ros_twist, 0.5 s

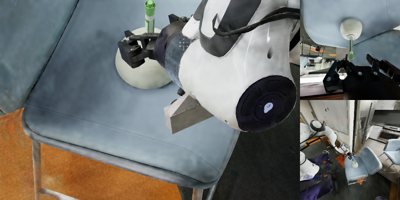R 613 -28 178, 40 -68 -62, 87 49 2, 76. Camera 580 433 823, 3 -45 -89, -100 -8 0

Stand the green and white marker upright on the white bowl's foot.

twist: {linear: {x: 0.000, y: 0.000, z: 0.000}, angular: {x: 0.00, y: 0.00, z: 0.01}}
gripper: {position: 0.075}
